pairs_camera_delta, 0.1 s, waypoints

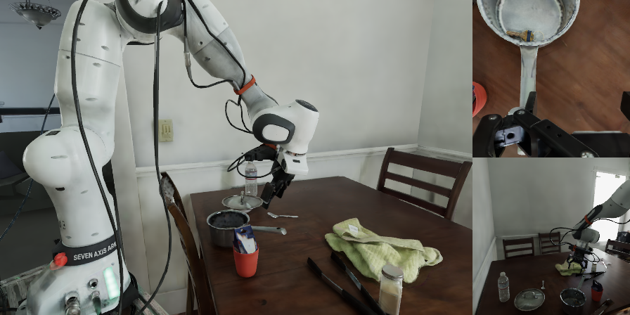R 118 150 851, -22 85 49, 61 -27 74, 88. Camera 498, -3 -98 -22

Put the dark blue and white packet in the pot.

position x=-31 y=-13 z=-36 rotation rx=+3.6 ry=+3.8 rz=+4.8 grip=+1
